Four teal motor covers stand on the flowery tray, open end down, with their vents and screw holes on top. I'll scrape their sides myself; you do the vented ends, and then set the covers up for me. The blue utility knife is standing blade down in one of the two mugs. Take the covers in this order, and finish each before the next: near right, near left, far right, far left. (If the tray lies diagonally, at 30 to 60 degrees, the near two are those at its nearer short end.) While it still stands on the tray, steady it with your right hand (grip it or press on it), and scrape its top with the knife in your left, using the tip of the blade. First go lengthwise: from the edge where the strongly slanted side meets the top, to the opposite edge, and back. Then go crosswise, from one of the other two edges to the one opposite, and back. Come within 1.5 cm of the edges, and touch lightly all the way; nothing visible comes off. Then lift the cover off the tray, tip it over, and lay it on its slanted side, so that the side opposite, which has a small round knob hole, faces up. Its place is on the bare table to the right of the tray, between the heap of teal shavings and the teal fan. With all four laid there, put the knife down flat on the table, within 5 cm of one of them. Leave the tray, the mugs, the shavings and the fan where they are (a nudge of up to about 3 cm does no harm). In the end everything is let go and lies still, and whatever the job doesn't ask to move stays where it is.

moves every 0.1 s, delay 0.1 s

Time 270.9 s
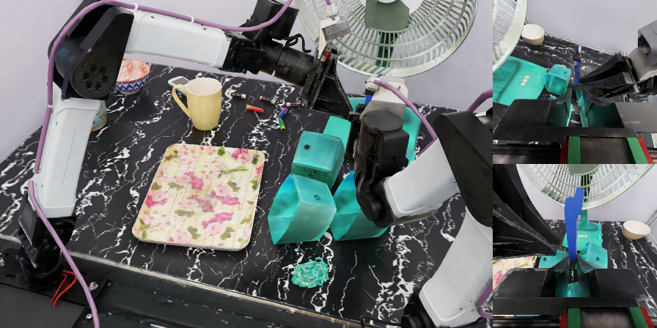C537 R560632456517501599598510483015 L546626457594530483489480403025

R522497507492503511490 L476507502
R526503505487503513490 L482510499498502502500
R528506502485504515490 L486510499498502502500
R521514497482503516490 L491509499498501502500
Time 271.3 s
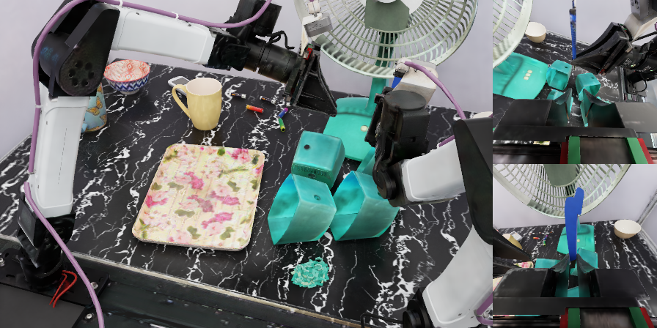C537 R568628458522506597596517478015 L543625458594529482488480403025

R515521493480502517490 L493512498498501503500
R512526487478502518490 L493512498498501503500
R510528483477502519490 L493512498497500503500
R507527478476503520490 L494511498497500503500
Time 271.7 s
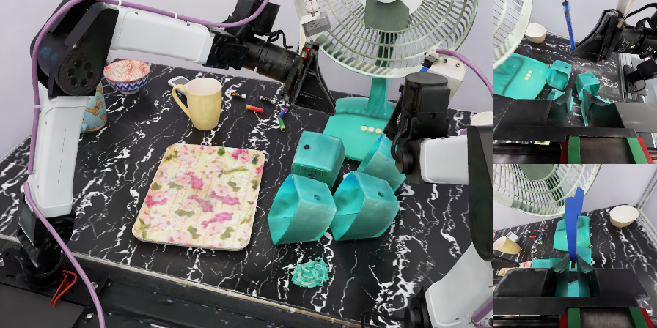C537 R574631456523524594592526471015 L542626457594530481487480403025

R505527475476503521490 L495507500
R501528470476504522490 L498502500
R499529466475504522490
R495530462475504523490
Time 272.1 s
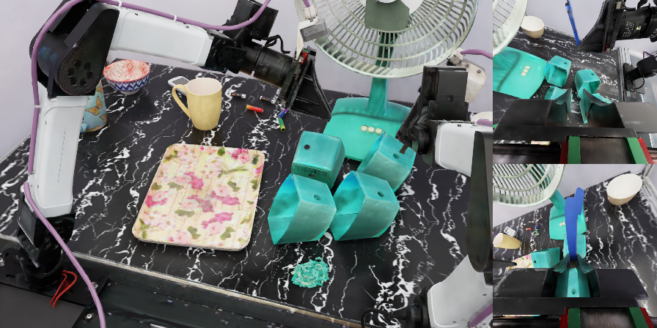C537 R577636449520545587585536462015 L541628457593531481488478403025

R492528459475505523490
R488528457475505523490
R485527455475505523490
R481528453476504524490
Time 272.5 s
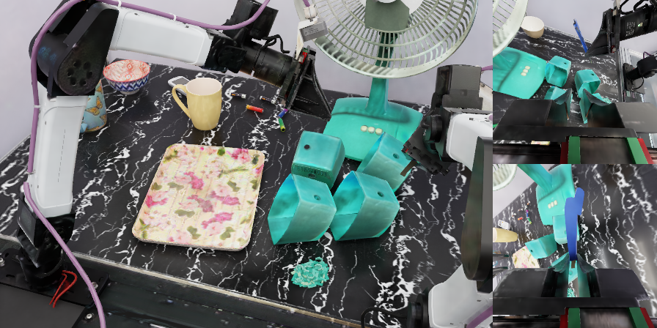C537 R576643437512567573575542449015 L541628457593531481488478403025

R479529451476504524490
R482522463482503518490
R479525464483502518490
R477530464484500518490
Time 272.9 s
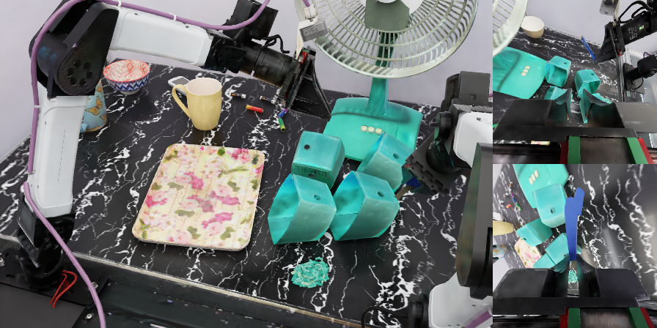C537 R572647429503576564568546442015 L541628457593531481488478403025

R478531464484500517490
R476540463485498516490
R475543465486497516490
R475543468488496515490
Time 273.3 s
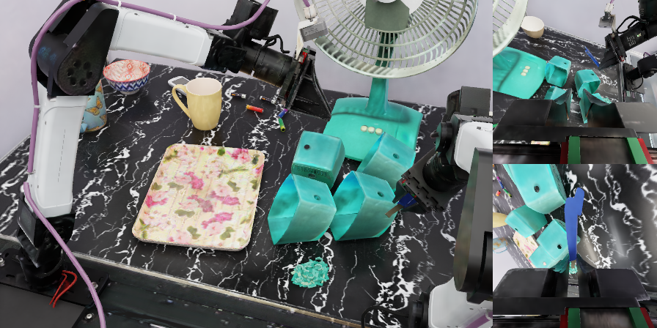C537 R566657420490583555562548438015 L541628457593531481488478403025

R480539476492497512490
R485531486496498509490
R489527492498498506490
R492523494498499505490
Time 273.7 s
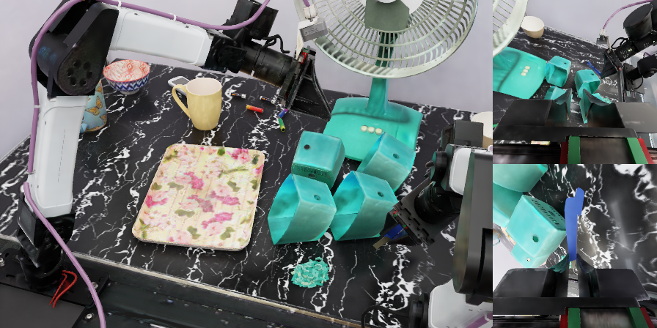C537 R563664415484584552561550438015 L541628457593531481488478403025

R494519495497499504490
R495519494496500504490
R495518494496500504490
R496520493495500504490
